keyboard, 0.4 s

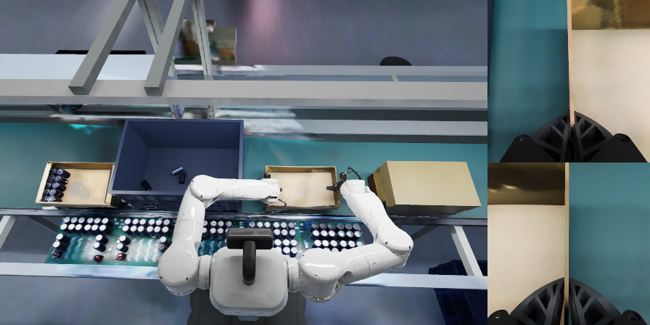R 469 1250 650, 1 84 54, 100 -1 -1, 3. L 98 1250 646, 1 88 48, 100 0 -3, 3. Camera 1369, -1 84 55, 100 2 0

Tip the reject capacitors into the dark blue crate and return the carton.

R> d1 f10 s1 x3 L> d1 f10 k1 x3
